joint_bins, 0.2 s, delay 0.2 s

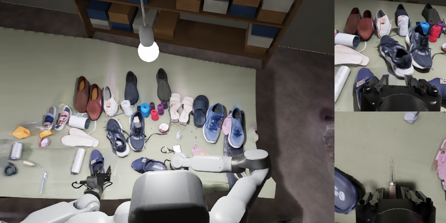R joints -7 52 -71 105 123 -17 63, 347 -84 27, 18 4 -98, 17 -99 -1, 40. L joints 0 5 92 -137 -72 -12 -41, 322 299 197, 74 -5 -67, -7 -100 0, 33. Camera 3 -39 1446, 45 0 -89, -5 -100 -2

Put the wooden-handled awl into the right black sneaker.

123 129 133 125 125 125 129 0 128 128 128 128 128 128 128 98
